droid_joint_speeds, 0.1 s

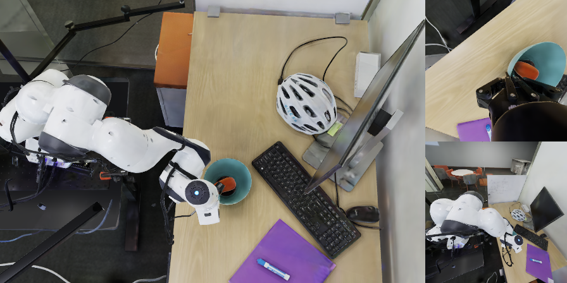R joints -40 33 15 -125 10 160 1, 528 -210 48, 13 17 -98, 61 76 21, 4. Camera 518 -564 1619, 0 34 -94, 100 -1 0

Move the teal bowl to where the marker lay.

[0.00, 0.00, 0.00, 0.00, 0.00, 0.01, 0.00, 0.97]
